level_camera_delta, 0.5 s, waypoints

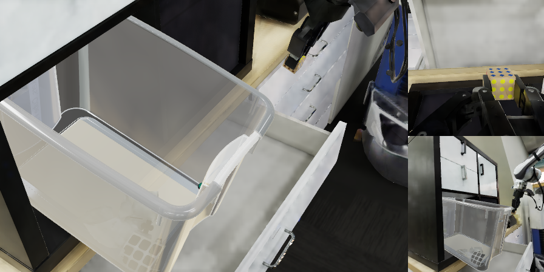R 176 535 798, -28 95 10, -55 -8 -83, 29. Camera 784, 0 68 73, 100 0 0

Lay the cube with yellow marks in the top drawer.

R486710548499498497471
